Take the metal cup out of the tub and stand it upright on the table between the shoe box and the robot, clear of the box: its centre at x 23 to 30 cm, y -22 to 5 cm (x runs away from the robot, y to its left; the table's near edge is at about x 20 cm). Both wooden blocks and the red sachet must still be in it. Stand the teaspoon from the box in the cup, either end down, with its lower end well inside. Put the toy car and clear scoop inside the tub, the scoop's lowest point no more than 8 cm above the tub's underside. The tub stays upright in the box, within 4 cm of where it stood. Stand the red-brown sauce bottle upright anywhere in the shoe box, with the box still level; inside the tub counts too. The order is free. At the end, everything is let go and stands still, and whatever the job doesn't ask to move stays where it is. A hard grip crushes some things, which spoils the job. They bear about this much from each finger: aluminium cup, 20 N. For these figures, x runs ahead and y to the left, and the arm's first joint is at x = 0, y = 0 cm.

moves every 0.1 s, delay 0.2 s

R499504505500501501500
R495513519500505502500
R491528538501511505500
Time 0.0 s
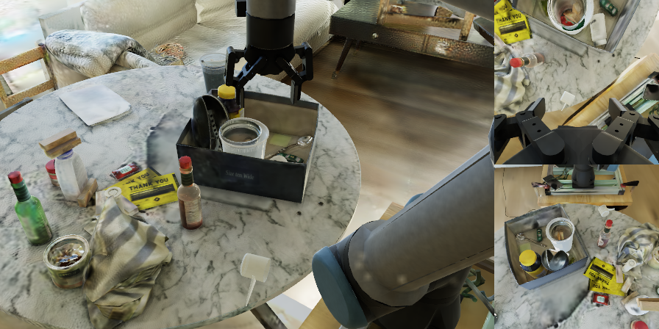C539 R508602418500600497599501516085

R488546558501518507500
R489561575501523510500
R493573584502527511500
R498578586502529512500
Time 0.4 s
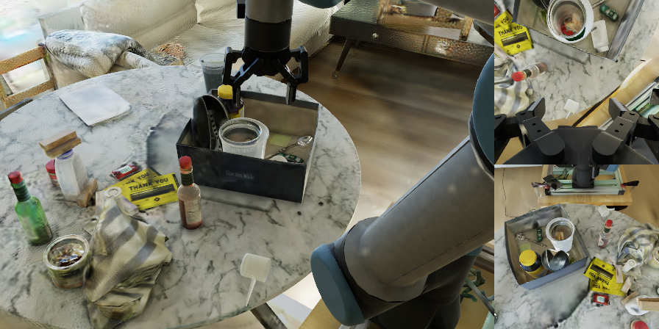C539 R506609428495600499600505506085

R504577580502528512500
R508569567501525511500
R509554550501519508500
R508537531500513506500
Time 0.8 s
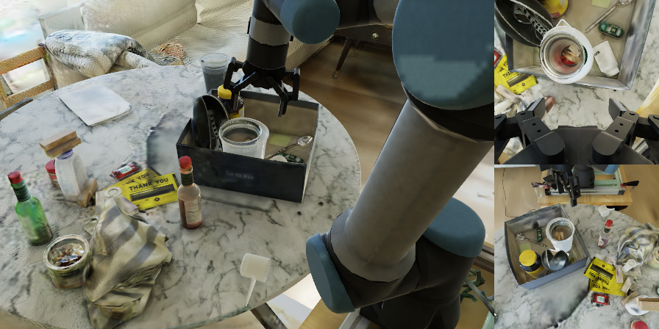C539 R505626449485599503597515484085

R506523517500508503500
R504514507499504502500
R502508502
R501506500
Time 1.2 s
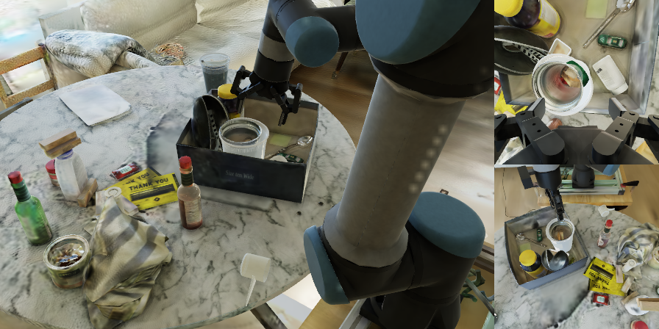C539 R506634457481598506594520474085

R501504499
R501504499
R501503499
hold
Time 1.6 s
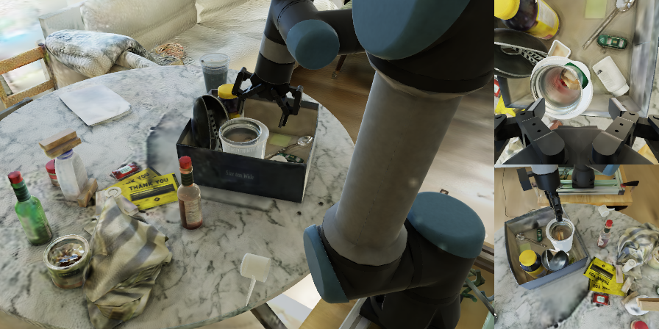C539 R506635457480598505594520473085

hold
hold
hold
hold
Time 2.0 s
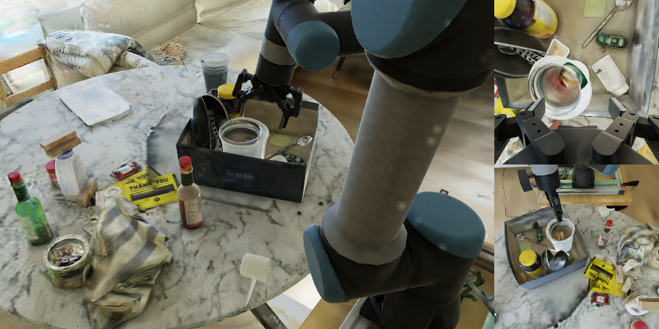C539 R506636457480598505594520473085

R500500500501500500460
R501502501501500500460
R501503501501500500460
R502504501
R502505501500500499460
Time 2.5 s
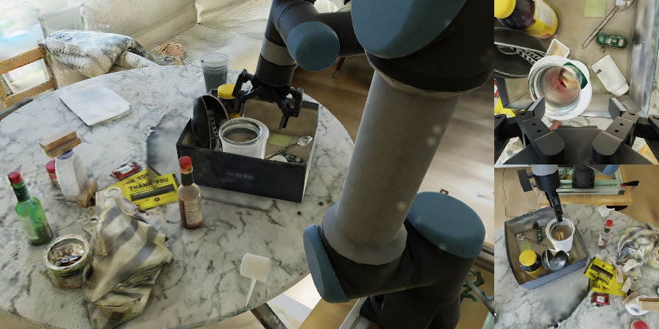C539 R506636457480598505594520473073

R503506501500500499460
R503506501500500499463
R503506501500500500465
R502507501500500500474
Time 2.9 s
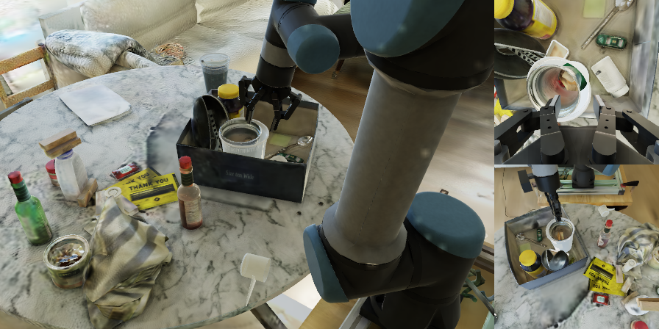C539 R507637457481598506594520473036

R501508501500500500486
R500509501
R499509501
R499509500
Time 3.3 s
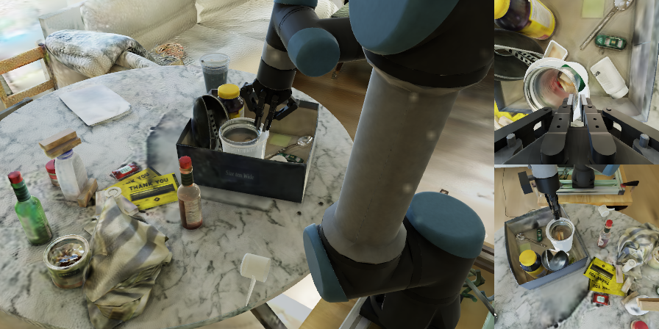C539 R507639457481598506594520473010

R499509500
R498508500
R497507500
R497506500
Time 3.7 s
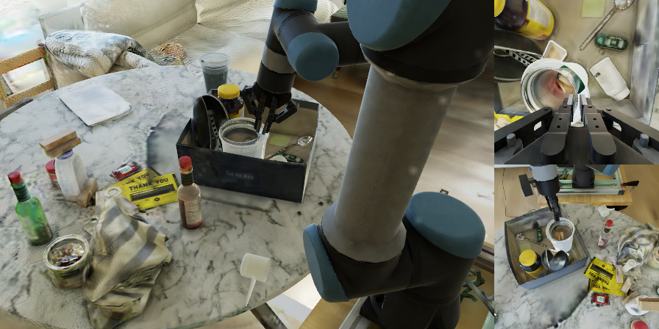C539 R507641458481598506594520473009

R497506500
R497506500
R496506500
R497504500
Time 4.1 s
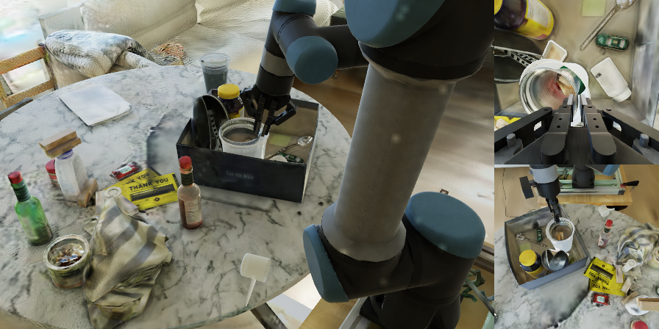C539 R507642458481598506594520473009

R497503500
R498502499
R499501499
R499501499500500500494
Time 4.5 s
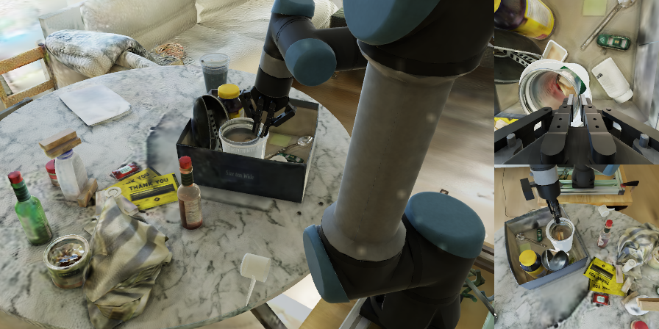C539 R506643458481598506594520473009

R499501499500500500494
R499501499500500500494
hold
hold
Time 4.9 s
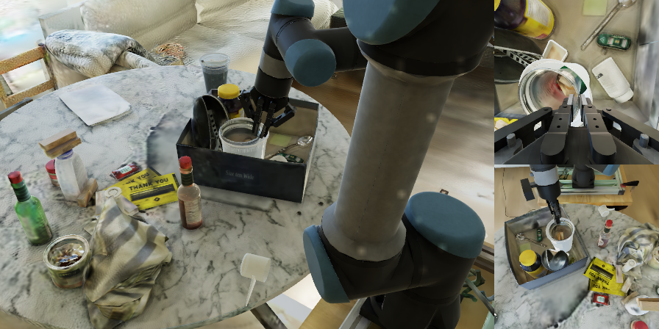C539 R506643458481598506594520473004

hold
R500497500
R500495500
R500489500
R500483501
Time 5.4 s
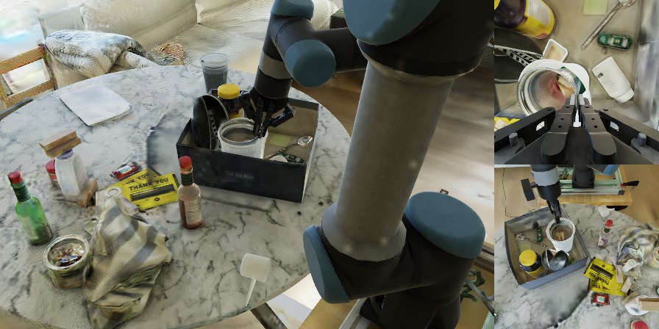C539 R506643458481598505594520473004

R500478501
R500474502
R500472502
R500477502
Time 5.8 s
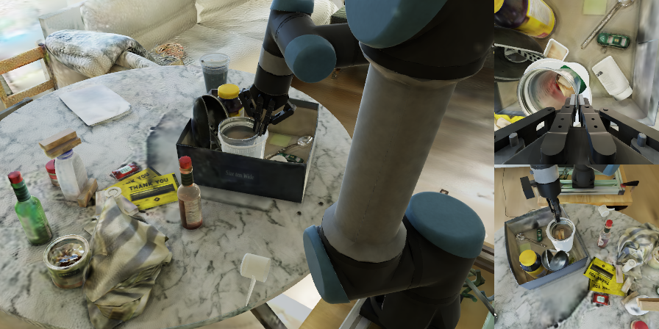C539 R506640457481598505594520473004

R500483502
R500489502
R500493502
R500495502
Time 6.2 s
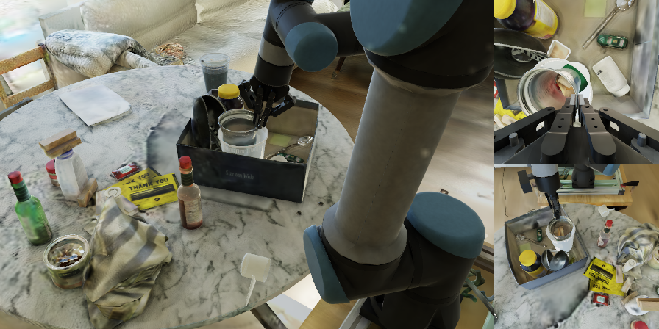C539 R506636457481598505594520473004

R500497501
hold
hold
hold
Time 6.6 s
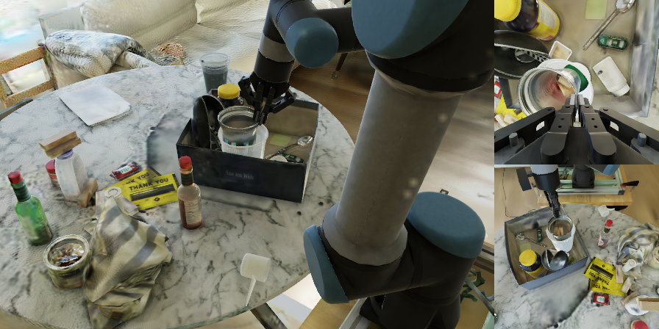C539 R506634458481598506594520473004

hold
hold
hold
R500502500
R501502500
R501502500
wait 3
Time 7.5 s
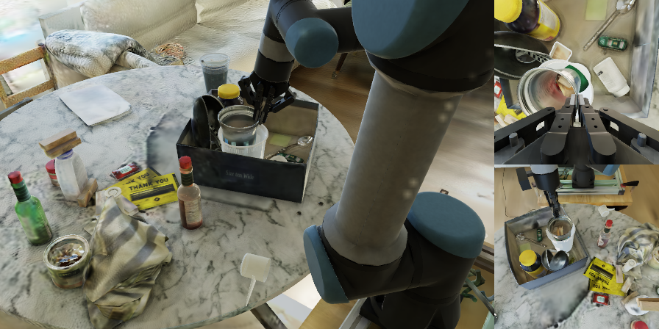C539 R506634458481598506594520473004

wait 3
R499494499
R499488499
R499482500
R499477500
R499474501
R499472501
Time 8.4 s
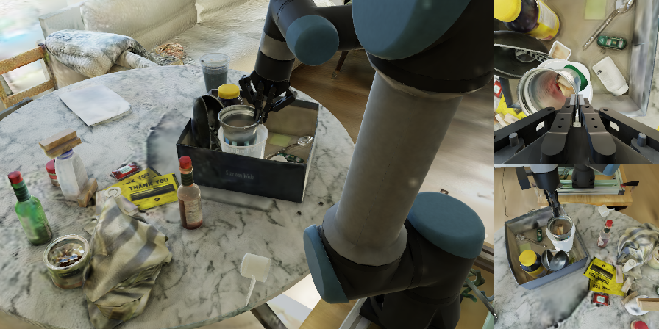C539 R506632458481598505594520473004

R499472501
R499471501
R499476501
R500476499
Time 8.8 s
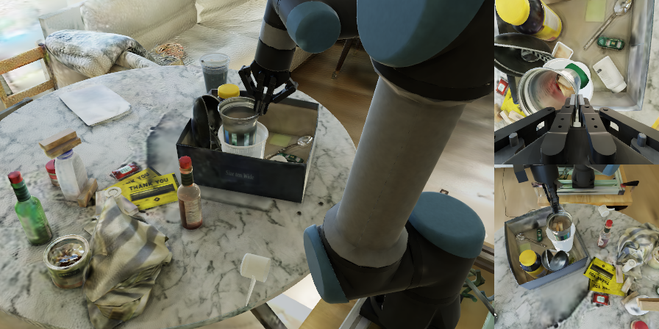C539 R506627458481598505594520473004

R501476498
R502475497
R502473496
R503473495
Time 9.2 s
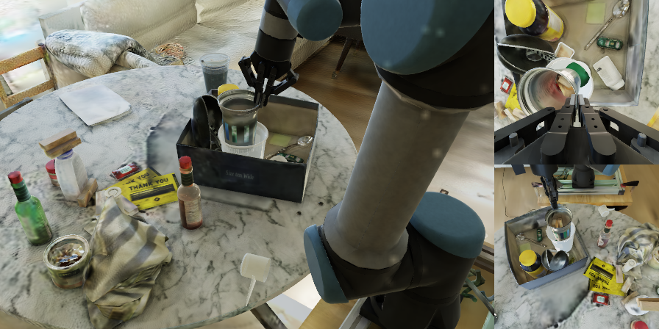C539 R506622457481598505594520472004

R503472495
R503472495
R503473495
R505478492
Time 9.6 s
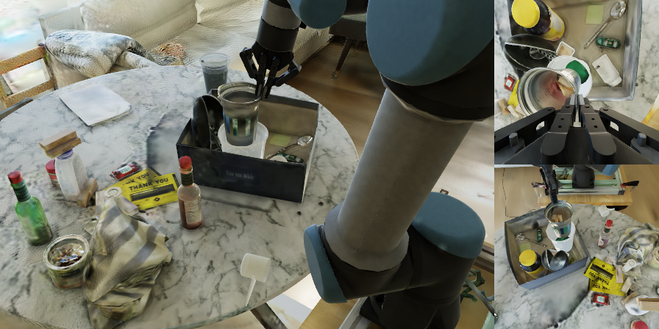C539 R507616456481598505594520472004

R508482488
R510487485
R511489482
R512491481
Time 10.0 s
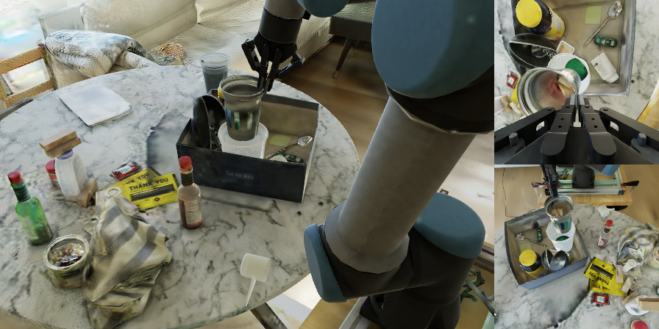C539 R509612454481598505594520473004

R513493480
R513494479
R512494480
R512496480
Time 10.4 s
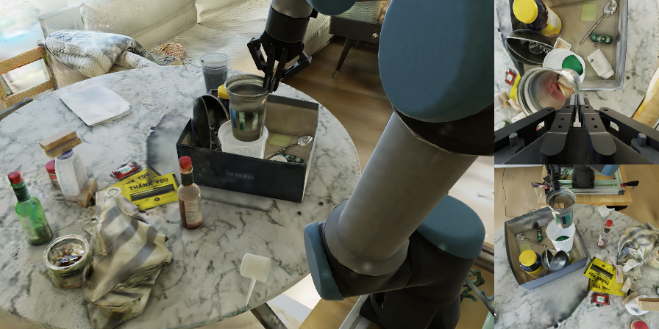C539 R512610449481598505594520473004

R512497480
R512498479
R513498479
R513499478
